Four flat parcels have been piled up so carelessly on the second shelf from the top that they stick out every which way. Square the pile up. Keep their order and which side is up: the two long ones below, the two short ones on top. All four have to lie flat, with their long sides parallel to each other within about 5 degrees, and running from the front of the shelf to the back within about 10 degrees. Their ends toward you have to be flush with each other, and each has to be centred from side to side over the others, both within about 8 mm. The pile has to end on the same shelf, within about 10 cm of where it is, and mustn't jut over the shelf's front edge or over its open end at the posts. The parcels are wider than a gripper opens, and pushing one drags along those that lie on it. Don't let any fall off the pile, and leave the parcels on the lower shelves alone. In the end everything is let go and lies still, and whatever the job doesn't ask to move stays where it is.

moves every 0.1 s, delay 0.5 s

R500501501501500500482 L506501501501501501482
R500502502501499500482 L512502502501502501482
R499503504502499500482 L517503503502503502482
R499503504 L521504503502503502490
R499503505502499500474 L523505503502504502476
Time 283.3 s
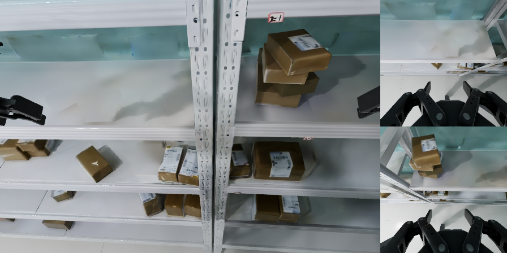C547 R588585329501588547600501496087 L409588338503589545600500493087

R499503505502499500483 L523505504502504502483
R499503505502498500465 L524505504502504502466
R500504505502498500465 L524505504503504502466
R499504505502498500474 L524504504503504502476
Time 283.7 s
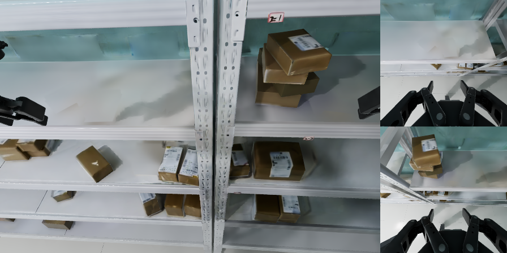C547 R588585329501588548600501496074 L411589338503589545600501492072

R499504505503498500465 L524504504503504502465
R499504505503499500474 L524504504503504502476
R499504505503499500483 L524505503502504502482
R499503505503499500465 L524505503502504502465
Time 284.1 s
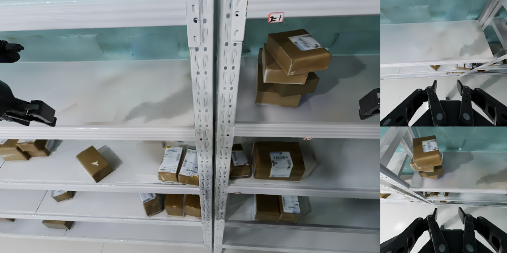C547 R588586330501587549600501497056 L417590339503588547599502489055

R499503505502499500475 L524505503502504502476
R500503505502498500483 L524505504503504503483
R500504505502498500483 L524505504503503503483
R500504505502498500492 L525505504503503503494
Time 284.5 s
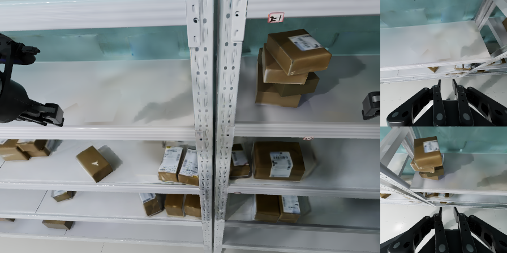C547 R588587332500586551600501499025 L423591340503587549599505485023

R499505505 L524505504502503502500
R499504505502499500500 L524505504502504502500
R499504505502499500500 L524505504502504502500
R499504505503499500500 L524505504502504502500
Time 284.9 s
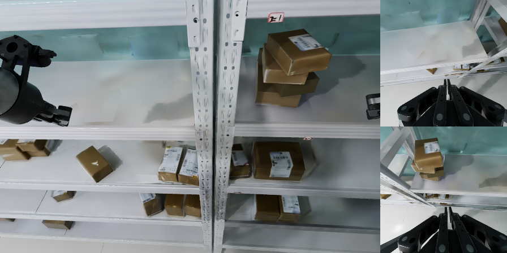C547 R588588333500585553600501500000 L429592341503586551598507482000

R499504505503498500500 L524505504502504503500
R499504505503498500500 L525505504503504503500
R499504505502498500500 L524505504503504503500
R499504505502498500500 L524505504503504503500
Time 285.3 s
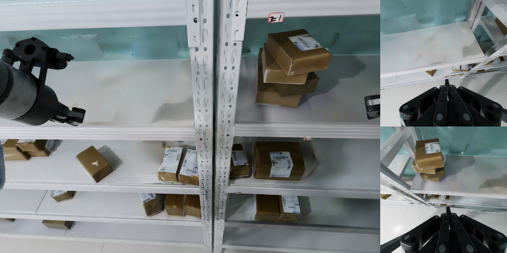C547 R588589334499584554600500501000 L435593342503585552597509479000

R499504505 L524505504502504502500
R499504505502499500500 L524505504502503502500
R499504505 L524506504502503502500
R499504505503499500500 L525506504502503503500
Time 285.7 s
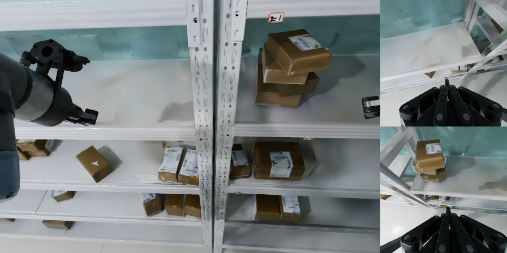C547 R587590335498583556600500502000 L440594342503584554597512477000

R499504505503499500500 L524506504502504503500
R499504505503498500500 L525505503502504503500
R499504505503498500500 L524505503503504503500
R500503505 L524505503503504503500
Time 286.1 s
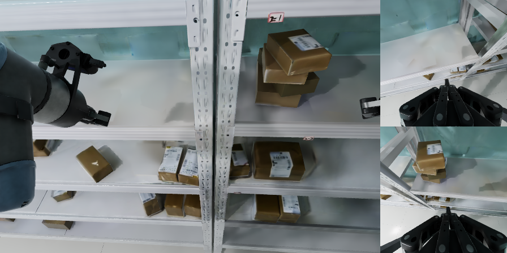C547 R587591336498582557600500504000 L446596343503583556595514474000

R499504505 L524505504503503503500
R499504505502499500500 L524505504502503503500
R499504505502498500500 L524506504502503502500
R499504505 L524506504502504502500
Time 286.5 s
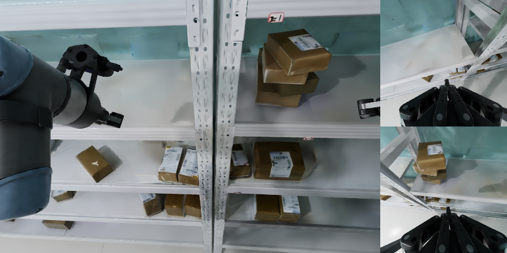C547 R587592338497581559600500505000 L452597344502582557594517471000

R499504505502498500500 L525506504502504502500
R499504505502498501500 L524505504502504503500
R499504505 L524505504502503503500
R499504505503499501500 L524505504503503503500
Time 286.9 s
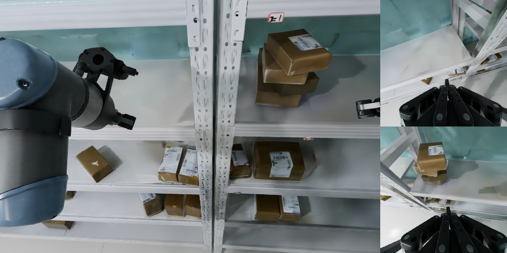C547 R587593338497580560600500506000 L457598345502581559593520469000

R499504505 L524505504503503503500
R499504505503499500500 L525505504503503503500
R500504506 L525505503502504503500
R500504506502498500500 L524505503502504503500
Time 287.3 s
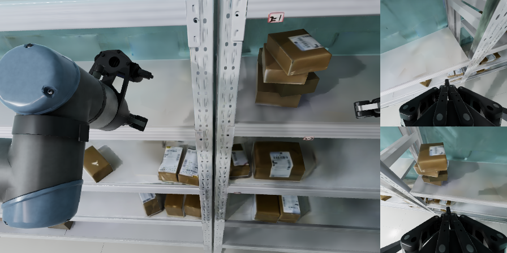C547 R586594340495579561600500507000 L463599346502580560591522466000

R500504505 L524505503502504503500
R499504505502498500500 L524504504503503503500
R499504505 L524504504503503503500
R499504505503498500500 L525504504503503503500
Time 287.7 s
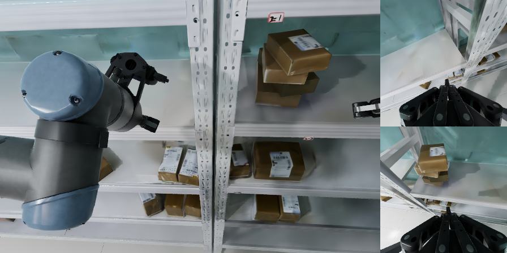C547 R586595341495577563600500508000 L468600347502579562590526465000

R499505505503498500500 L525504504503503503500
R499505505503498500500 L525504504502503503500
R499504505 L525504504502504503500
R499504505 L524504504502504503500
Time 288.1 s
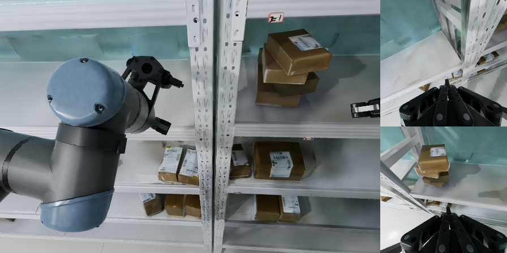C547 R586596342494576564600500510000 L475602348502578563588529462000

R499504505502499500500 L524503504503504503500
R499504505 L524503504503503503500
R499504505502499501500 L525503504503503503500
R499504505502498501500 L525504504503503503500
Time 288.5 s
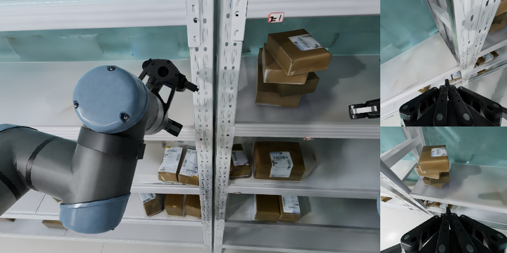C547 R586597343493575566599500511000 L480603348501576565586532461000

R499504505503498501500 L525504504502503503500
R499504505503498500500 L525504504502503503500
R499504505503498500500 L524504504502503503500
R499504505 L524504505503503503500
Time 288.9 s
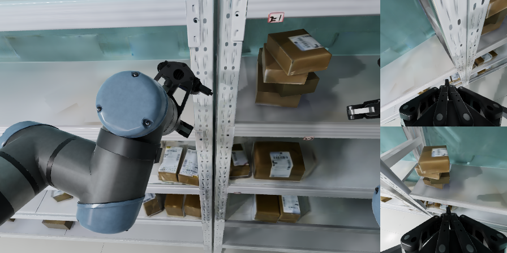C547 R586598344492574567599500512000 L485604349501575566584535459000

R499504505 L524504505503503503500
R499505505502499500500 L524504504503503503500
R500505505 L525503504503503504500
R500505505502499501500 L525503504502503504500
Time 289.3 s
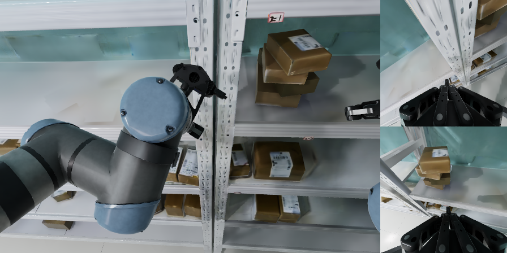C547 R585598345491572568599500513000 L491605350501574567582538457000

R500504505502498501500 L525503504502503504500
R499504505503498501500 L525504504502503503500
R499504505503498500500 L525504504502503503500
R499504505503498500500 L524504504503503503500
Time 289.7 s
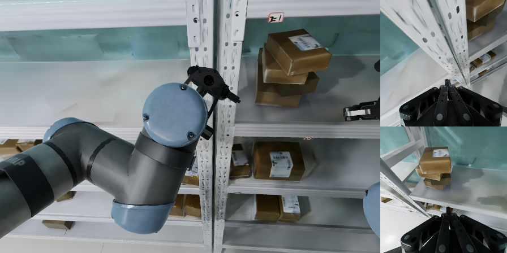C547 R585599347490571569599500514000 L497606351501573569580541456000

R499505506503498500500 L524504504503503503500
R499505506503498500500 L524504504503503504500
R499506507503498500500 L525504504502504504500
R498508510504498501500 L525504504502504504500
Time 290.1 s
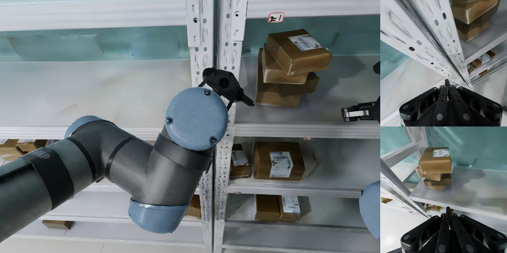C547 R585601348489570571599500516000 L503607352500571570577545455000

R498510513506497501500 L525504505502504504500
R497512515507496501500 L525504505502503504500
R497514517508496502500 L524504505503503504500
R497514518508495502500 L524504505503503504500
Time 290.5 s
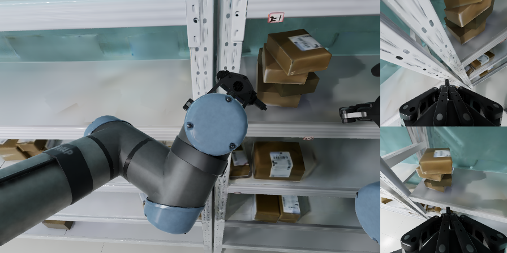C547 R585601349488568572599500517000 L508608353500570572575547454000

R497514518508495502500 L524504505503503504500
R497514518508495502500 L524504506503503504500
R497514518508495501500 L524505507503503504500
R497514518509495501500 L524505507503503505500
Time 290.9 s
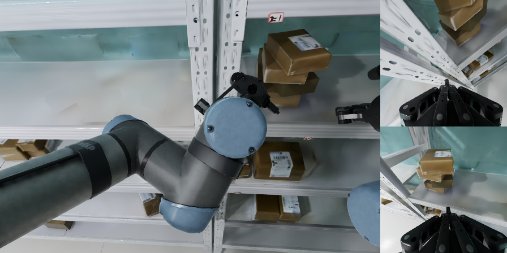C547 R584604352485564575598500520000 L515610354500569573572551452000

R497514518509495502500 L524505508503504505500
R497513518509496502500 L524505508502504505500
R497513517508496502500 L523504508502504505500
R497512517508496502500 L523504509502504506500
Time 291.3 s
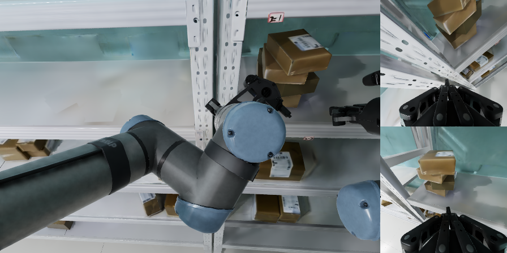C547 R584607356482559578597500523000 L520611355499567574569554452000

R497511517508495502500 L523505510503503506500
R497511517508495502500 L522505511503503506500
R497510517508495502500 L521505512503503507500
R497510517508495502500 L521505513503504507500
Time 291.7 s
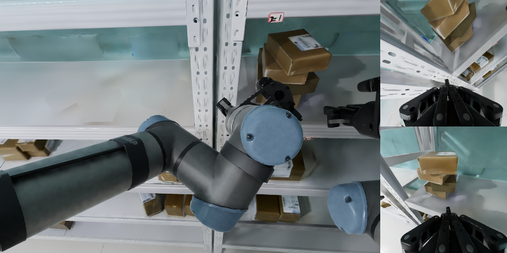C547 R583610361478553582596499527000 L525612357499565576566558451000

R497509517508495502500 L520505514503504507500
R497509516508495502500 L519505516503504508500
R497508516508495502500 L517505517503504508500
R498507515507496502500 L516505518503503508500
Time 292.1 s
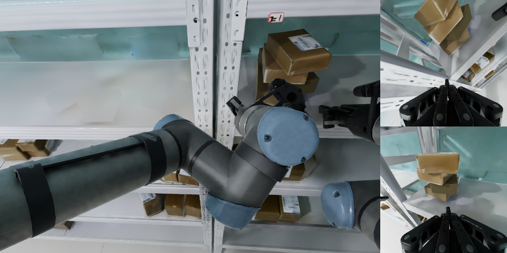C547 R582613365473547584595499531000 L531613360497563577561562451000

R498507514507496502500 L514505520503503509500
R498507514507496502500 L512505521503503509500
R498506513506496502500 L510505522503503509500
R498506512506496502500 L507505522503503509500
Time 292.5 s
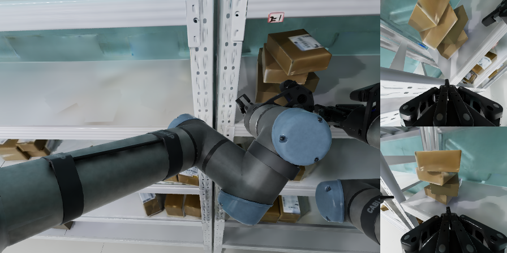C547 R581616369469542586594498534000 L535614362496561579556567451000

R498505511505496502500 L505505523503502509500
R498505510505496502500 L503505524503502509500
R499504508505497501500 L501505524503502508500
R499503507504497501500 L500505523503501508500
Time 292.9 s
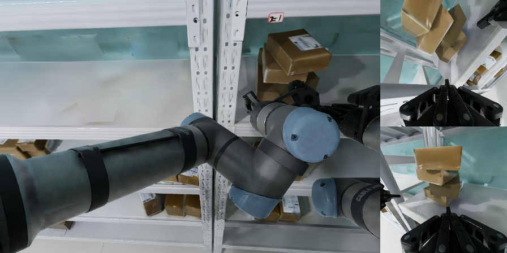C547 R581617372466536587593498537000 L538616367494559580549572451000

R499503506504498501500 L499504521503501507500
R499502505503498501500 L499504519502501507500
R499502504503498501500 L498503517502501506500
R499502504 L498503516501501505500
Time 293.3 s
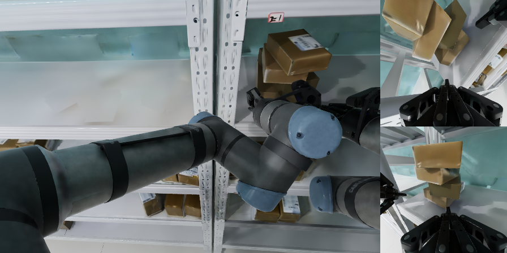C547 R580619375462532587591498540000 L540617372491557582543576452000

R500501504 L498502515501501505500
R500501504502499501500 L499502514501501504500
R500501503 L499502513501500504500
R500501503 L499502511501500504500
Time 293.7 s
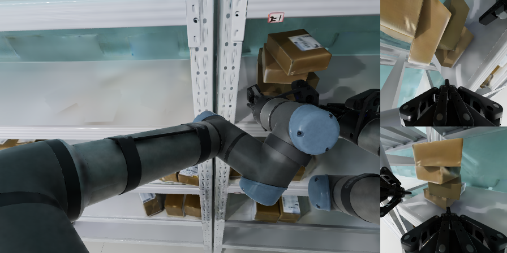C547 R580620376460529587591497542000 L540618377489554583538580453000

R500501502501499500500 L499502509501500503500
R500500502 L499501508501500503500
R500500502501499500500 L499501508
R500500502 L499501508501500503500
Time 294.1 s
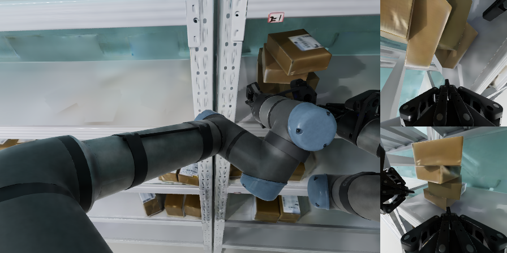C547 R580620377459527587590497543000 L539619381487553584533582454000

L499501507
R500501502501499500500 L499501507
L500501506
L500501505500500502500
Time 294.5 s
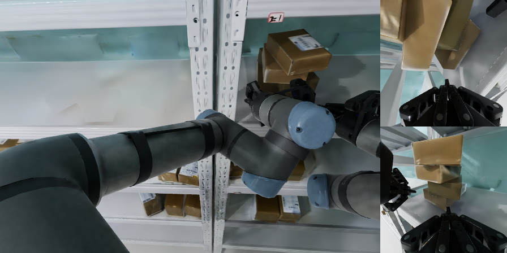C547 R580621377459526587590497544000 L539619383486552584531583454000

L500501505
R499500501501500501500 L500501505
R499500501 L499501505500501502500
L499501505
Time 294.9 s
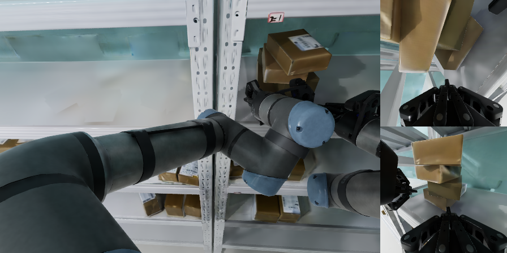C547 R580621378458525587590497544000 L539619385485551585530584455000

R499501501 L499501505
L500501505501500502500
R499501500500499500500 L500501505
R500501501 L500501505
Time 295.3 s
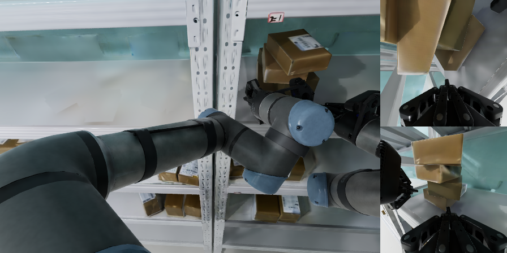C547 R580621378457525587589496545000 L539619386484551585529584455000

L500501504
L500501503
L500500502
hold
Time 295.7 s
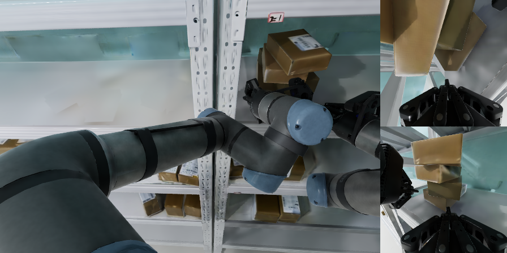C547 R580621378457524587589497545000 L539620387484550585527585455000

hold
hold
hold
hold
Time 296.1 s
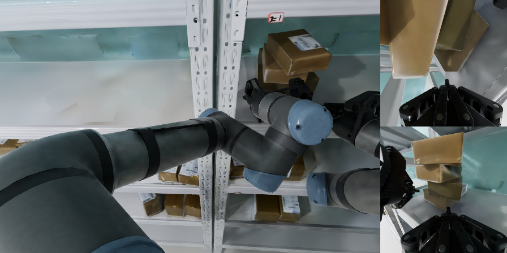C547 R579621379457524587589497545000 L539620388483550585527585455000

R500500504500501501500 L502501504501505502500
R501501509500503501500 L504503509501510504500
R502501514499504501500 L506504513502514506500
R502502518499505501500 L507506516502517508500
R502502519498505501500 L508506517503518508500
R502502520498505502500 L508506517503519509500
R498502516498504501500 L509505512503514507500
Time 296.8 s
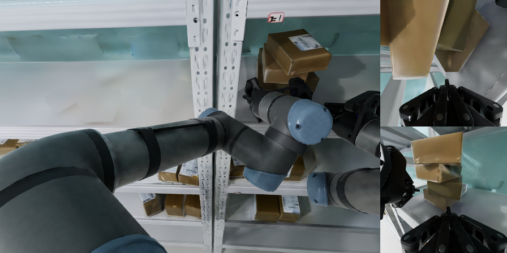C547 R580621379457524587589497545000 L539619389485549586525586455000

R495501512499503501500 L510504507502510505500
R492501508 L510502503501506503500
R491500505 L510501500501503501500
R495499503 L511500498
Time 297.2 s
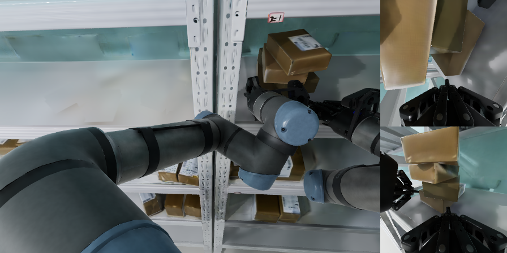C547 R581622383460525588591498542000 L541620392493547588515588454000

R501498502 L512498497
R508498500 L515499495
R513498499500499500500 L518499493
R517498498 L521500492
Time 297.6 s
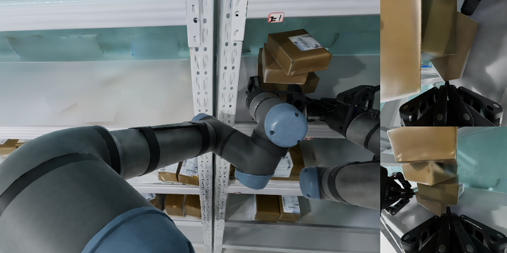C547 R580622386462525589592499539000 L543621394499545589506589455000

R519499498 L523500491
R520499498 L524500491
R521499498500498500500 L525500491
R521499498 L525500491499501500500
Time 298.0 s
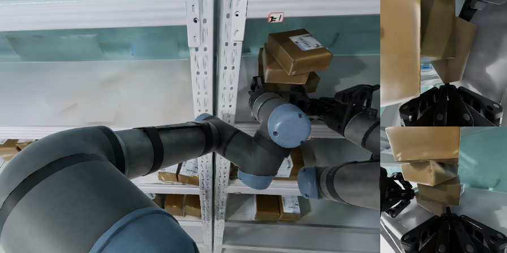C547 R580622386463525589592499539000 L545621394499544590506589456000

R521500498 L525501491
R521500498 L525501491
R521500497 L525501491
R521500497500498500500 L525500491
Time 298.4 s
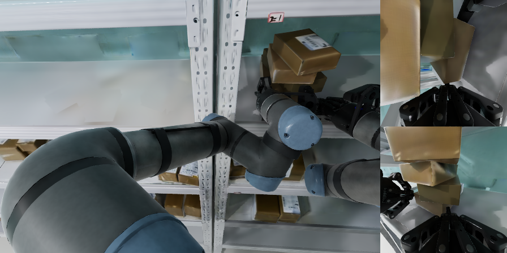C547 R585622386462525589592499539000 L550621392499544590506589456000

R521499497 L525500491
R521499498 L525500490500502500500
R521499498 L525500490
R517500498 L521501492
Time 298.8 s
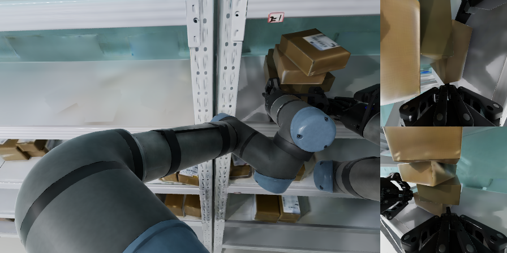C547 R591622385461526589592499540000 L556621390500545589506589455000

R514500498 L517501493
R509501499 L511502495
R507501499 L506502496
R508500499 L499501498
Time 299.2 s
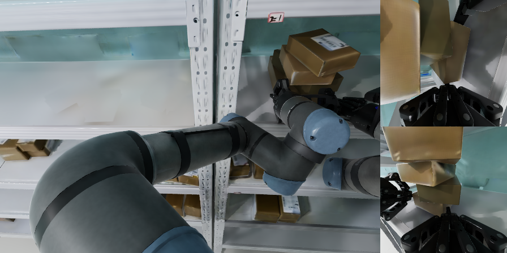C547 R596622385461526588591499541000 L561621389500545589506589455000

R510500499 L493501498
R513499500500499501500 L493500493499498494500
R514499502 L493499488499496489500
R514498503500498501500 L494496483498494484500
